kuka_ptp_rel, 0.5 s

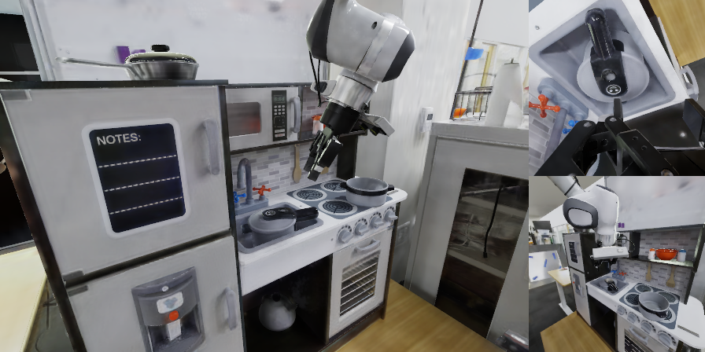R joints 4 15 -18 -123 45 138 -104, 592 -75 159, 25 37 -90, -84 54 -1, 60. Camera 157 332 342, 80 -51 -30, -55 -84 -4

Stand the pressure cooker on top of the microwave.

PTP_REL {A1 -4.04, A2 8.96, A3 2.39, A4 6.62, A5 3.16, A6 -1.37, A7 -8.70}
GRIP(60.3)
